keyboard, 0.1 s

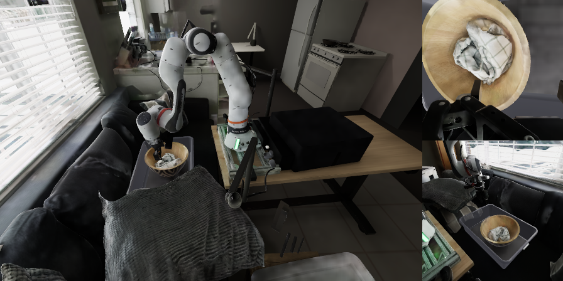R -299 767 925, 2 93 38, -2 38 -92, 87. Camera 1078, 0 59 81, 100 0 0

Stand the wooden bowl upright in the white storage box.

-
